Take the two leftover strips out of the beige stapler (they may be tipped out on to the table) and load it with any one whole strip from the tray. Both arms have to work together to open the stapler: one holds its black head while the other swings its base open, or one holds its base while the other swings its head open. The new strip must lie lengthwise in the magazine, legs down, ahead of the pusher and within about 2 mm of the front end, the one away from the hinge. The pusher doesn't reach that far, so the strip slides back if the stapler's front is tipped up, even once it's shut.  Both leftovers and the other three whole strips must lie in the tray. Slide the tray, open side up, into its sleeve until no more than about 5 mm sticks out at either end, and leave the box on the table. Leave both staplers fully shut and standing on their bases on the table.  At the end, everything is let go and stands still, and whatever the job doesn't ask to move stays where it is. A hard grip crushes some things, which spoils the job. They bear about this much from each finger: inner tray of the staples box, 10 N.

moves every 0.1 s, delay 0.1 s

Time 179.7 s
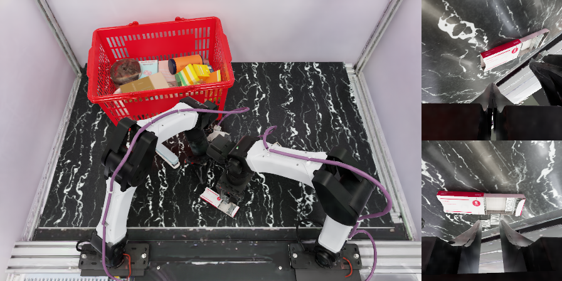C559 R510728338494600504583507445025 L494726351529587459575453453000

R500508494497499495500
R500509494497499495500
R500507496498499496500
R502504498499500497500
R502503499
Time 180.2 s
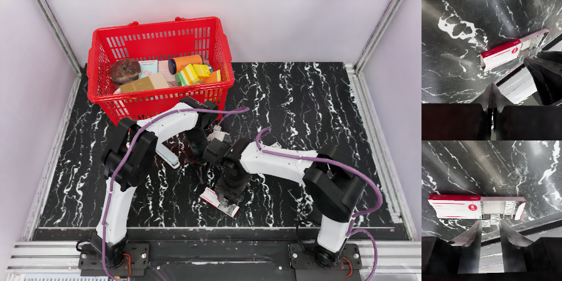C559 R509731337497600501584503446025 L494726351529587459575453453000

R501505499
R501506499
R501506500
R502505500
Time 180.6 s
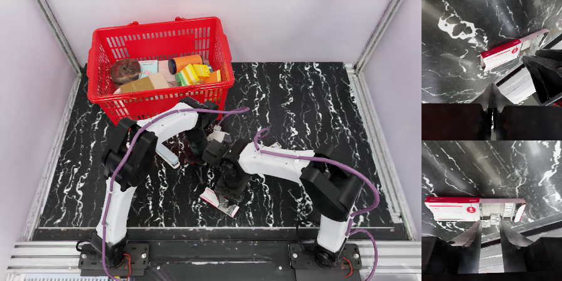C559 R509732337498600500585502447025 L494726351529587459575453453000

R503504500
R503504499
R504504499
R504503499
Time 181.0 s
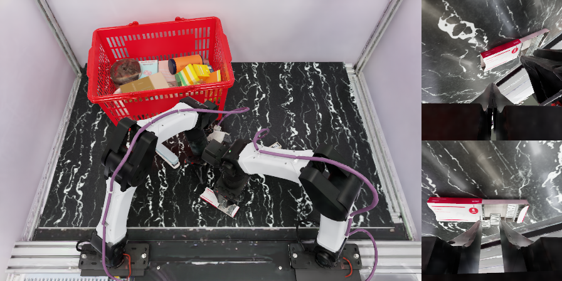C559 R508733337497600501585503447025 L494726351529587459575453453000

R505503499
R505503498
R504503499
R503502500
hold
